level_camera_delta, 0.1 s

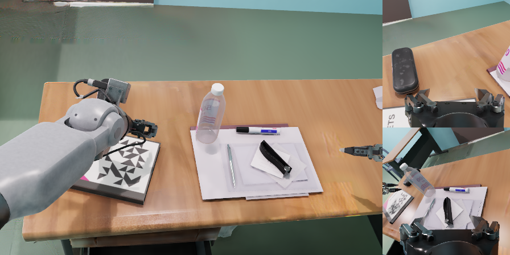R 460 704 562, -71 55 43, 70 53 48, 88. L -39 786 658, 23 73 65, 95 -4 -30, 87. Camera 872, 10 76 64, 99 -12 0

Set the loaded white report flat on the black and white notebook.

R505518521484509511500 L550496455496518499501
